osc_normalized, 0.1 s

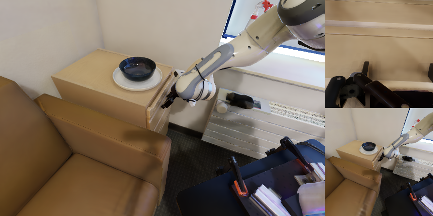R 674 153 -125, 31 39 -87, -77 64 1, 89. Camera 58 423 487, 66 -27 -70, -33 -94 6

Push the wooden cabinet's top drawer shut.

[0.000, 0.001, 0.002, 0.000, 0.000, 0.000, -0.99]
